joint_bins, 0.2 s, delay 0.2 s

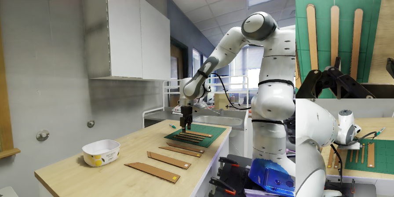R joints 9 -9 -25 -151 -6 144 -9, 412 -105 71, 1 1 -100, 3 100 1, 75. Camera 49 797 362, 60 -80 -7, -80 -60 -4

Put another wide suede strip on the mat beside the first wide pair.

134 127 137 126 129 127 140 226
